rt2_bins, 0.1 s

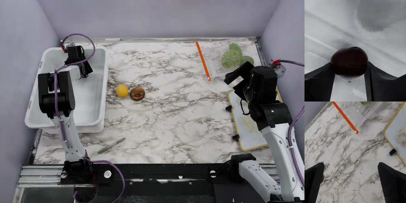R 277 -291 276, 87 -14 -48, -41 -76 -51, 90. L 518 392 40, 68 28 -68, 47 -87 11, 46. Camera -195 16 970, 50 2 -87, 0 -100 -2

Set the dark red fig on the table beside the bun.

0 128 128 128 128 128 128 0 123 125 146 129 128 129 163
